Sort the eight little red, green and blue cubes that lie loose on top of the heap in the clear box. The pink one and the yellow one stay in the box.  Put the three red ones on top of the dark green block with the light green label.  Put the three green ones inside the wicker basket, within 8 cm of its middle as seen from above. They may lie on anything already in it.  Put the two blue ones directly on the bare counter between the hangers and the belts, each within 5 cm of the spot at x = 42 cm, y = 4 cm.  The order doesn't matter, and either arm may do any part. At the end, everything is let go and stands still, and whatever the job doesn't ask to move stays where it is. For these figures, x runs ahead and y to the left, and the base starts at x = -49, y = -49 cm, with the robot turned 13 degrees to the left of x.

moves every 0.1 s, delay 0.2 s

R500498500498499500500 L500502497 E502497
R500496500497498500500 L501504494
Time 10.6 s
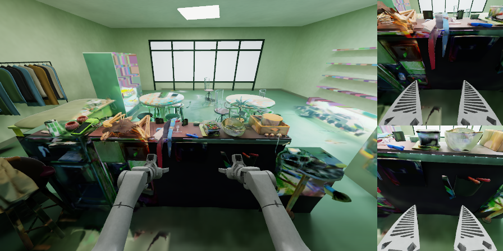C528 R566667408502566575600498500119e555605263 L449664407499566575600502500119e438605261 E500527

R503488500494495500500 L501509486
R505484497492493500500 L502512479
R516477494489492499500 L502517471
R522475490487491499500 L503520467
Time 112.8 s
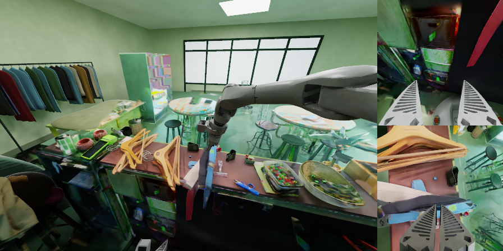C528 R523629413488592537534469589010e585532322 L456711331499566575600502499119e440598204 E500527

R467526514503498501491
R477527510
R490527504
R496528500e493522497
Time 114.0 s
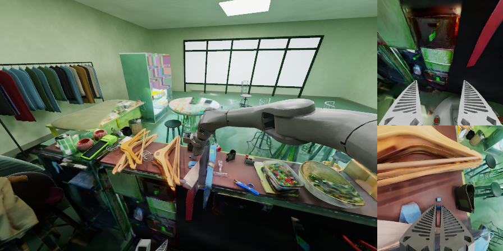C528 R508649419486590541531465588019e569549323 L456711331499566575600502499119e440598204 E500527

hold
hold
hold
hold
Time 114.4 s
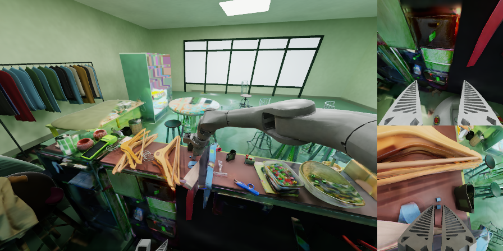C528 R509649420486590542531464588020e570548323 L456711331499566575600502499119e440598204 E500527

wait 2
R500495499
R500489499
R502475498
R503464495
R506455489500500500540
R509452484500500499540
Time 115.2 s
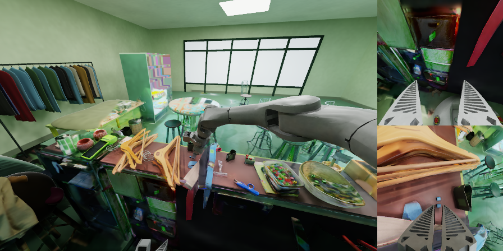C528 R509642417486590541531465588020e573544324 L456711331499566575600502499119e440598204 E500527

R510453482501500499523
R510457481
R509468486
R507477491
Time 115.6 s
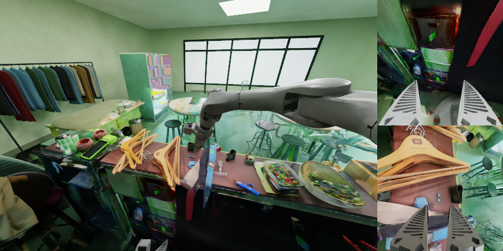C528 R511625409486590541530465589059e580536324 L456711331499566575600502499119e440598204 E500527

R504488496
R502494500
R501497501
R500497501
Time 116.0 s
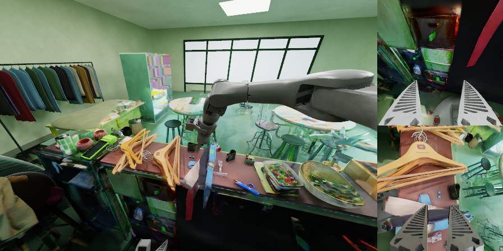C528 R513620406486590541530464588059e584532323 L456711331499566575600502499119e440598204 E500527

R500498501
R500498501
R500498501
hold
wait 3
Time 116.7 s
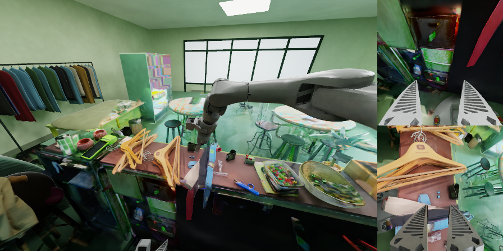C528 R513620406486590541530464588059e584532323 L456711331499566575600502499119e440598204 E500527

hold
hold
hold
hold
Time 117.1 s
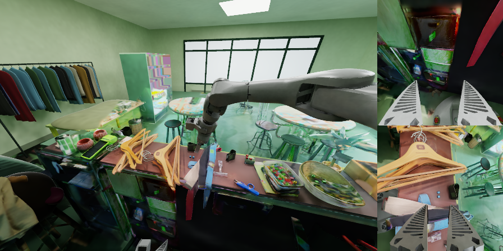C528 R513619406486590541530464588059e584532323 L456711331499566575600502499119e440598204 E500527

hold
hold
hold
hold
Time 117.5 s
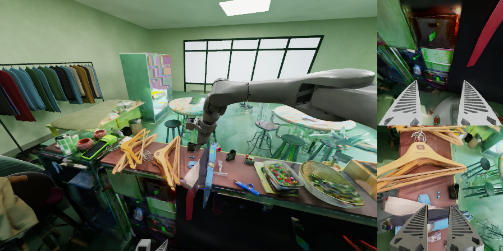C528 R513619406486590541530464588059e584532323 L456711331499566575600502499119e440598204 E500527

hold
hold
hold
hold
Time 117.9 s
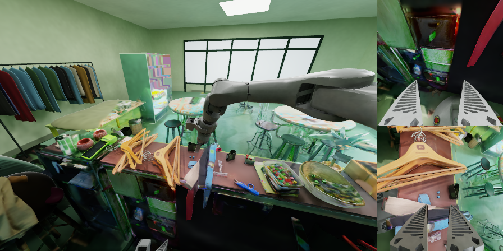C528 R513619406486590541530464588059e584532323 L456711331499566575600502499119e440598204 E500527

done
